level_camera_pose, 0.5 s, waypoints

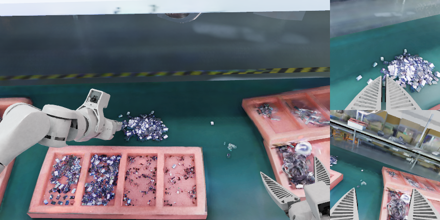R 295 632 358, -2 37 93, 94 -31 15, 119. L -166 752 598, 23 76 60, 93 -1 -35, 7. Camera 796, -1 75 66, 100 1 0
R574658340498537593594469515119 L458688399523576560593499465007

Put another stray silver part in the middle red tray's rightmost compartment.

L478677382533576555585501448000
